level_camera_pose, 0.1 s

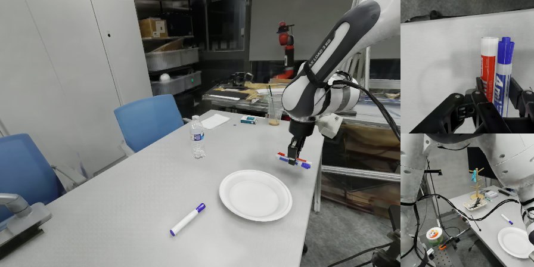R 323 413 569, -2 100 2, -65 0 -76, 35. Camera 469, -3 44 90, 100 7 0
R581603392498600502435500424035

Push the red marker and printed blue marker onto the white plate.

R573595384500600500451500413000
